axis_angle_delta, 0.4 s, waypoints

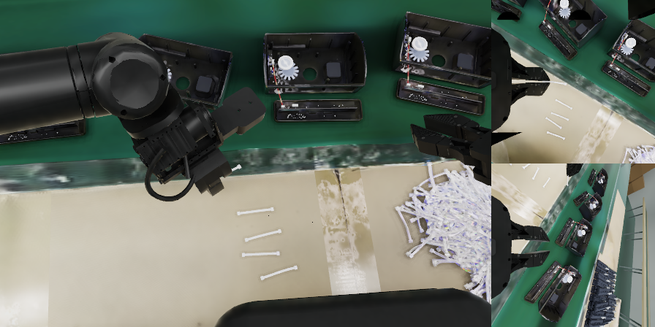R 360 -281 122, 57 34 -75, 48 -88 -4, 26. L 307 95 74, 0 0 -100, -86 -51 0, 4. Camera 149 43 778, 25 -2 -97, -8 -100 0

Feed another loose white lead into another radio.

right position: -0.6 3.9 -1.1; rotation: -0.21 0.56 0.80 10.6; gripper: 2.1
left position: 1.3 4.8 0.9; rotation: 0.03 0.01 1.00 8.3; gripper: 0.0
